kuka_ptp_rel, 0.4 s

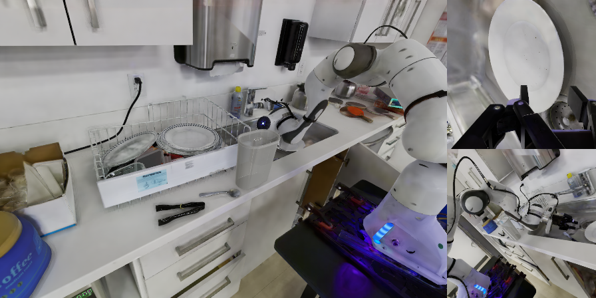R joints -24 59 13 -92 -103 128 50, 658 -276 -52, 21 -77 -61, -17 58 -79, 46. Camera -17 697 564, 66 -54 -52, -60 -80 7

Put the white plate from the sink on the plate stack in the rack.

PTP_REL {A1 0.34, A2 -0.05, A3 -0.42, A4 0.05, A5 0.26, A6 0.22, A7 0.04}
GRIP(45.3)
